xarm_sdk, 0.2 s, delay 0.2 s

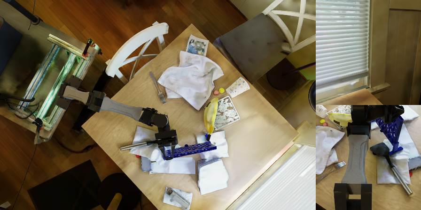R 659 -27 288, 62 -78 5, -78 -62 1, 28. Camera 531 114 1462, -3 4 -100, 88 47 0
arm.set_servo_cartesian([659.3, -27.0, 288.0, 14.9, -86.9, 113.6])
arm.set_gripper_position(320)

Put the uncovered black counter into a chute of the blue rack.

arm.set_servo_cartesian([660.5, -25.7, 286.9, 20.6, -87.1, 108.5])
arm.set_gripper_position(248)
